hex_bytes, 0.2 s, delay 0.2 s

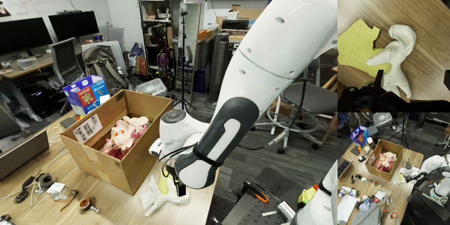R -1 619 355, 0 100 0, 26 0 -97, 87. Camera 760, -3 60 80, 100 5 0

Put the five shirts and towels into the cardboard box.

8B37F894B8118017DD017
